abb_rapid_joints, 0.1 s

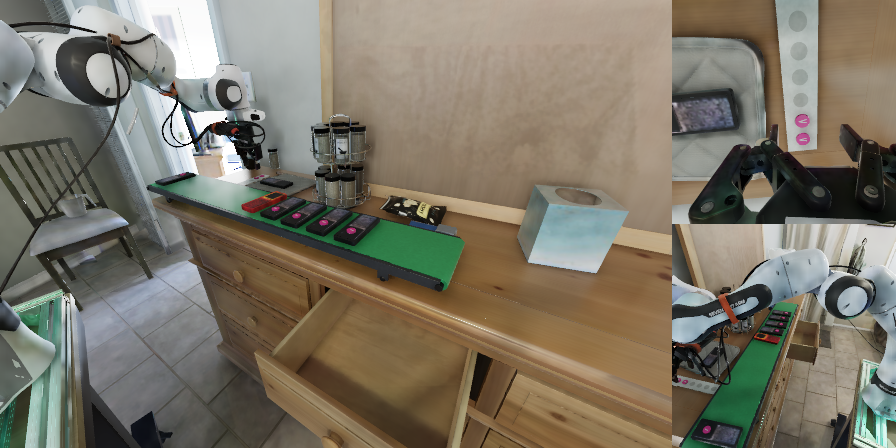R joints 23 52 10 -59 -9 115 24, 701 380 58, 7 4 -100, -16 99 3, 68. Camera 250 -611 335, 59 66 -47, 73 -68 -4
MoveAbsJ [22.8,51.8,9.8,-59.2,-9.4,115.2,24.1], vmax, fine, tool0;
g_MoveTo 68.2;

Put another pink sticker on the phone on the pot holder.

MoveAbsJ [23.4,54.6,9.7,-56.2,-11.1,116.1,19.9], vmax, fine, tool0;
g_MoveTo 64.6;
